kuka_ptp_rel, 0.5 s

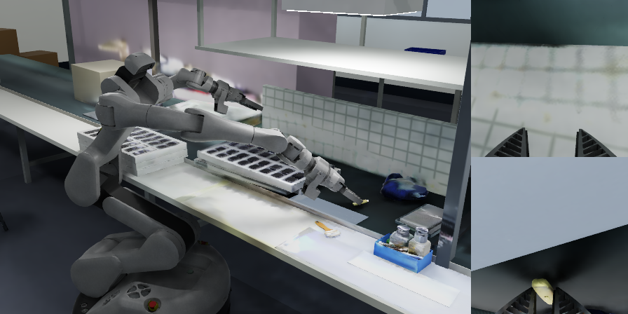R joints 40 -2 -116 -36 -68 22 0, 833 82 48, 67 41 -61, -51 86 2, 15. L joints 117 28 -89 -165 53 -23 -70, 298 560 228, 67 58 -46, -72 67 -20, 43. Camera 974 -1606 810, -32 88 -34, 94 34 0

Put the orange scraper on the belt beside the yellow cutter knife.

R: PTP_REL {A1 -0.24, A2 0.85, A3 -0.02, A4 1.34, A5 0.05, A6 0.49, A7 -0.21}
R: GRIP(31.3)
L: GRIP(43.2)
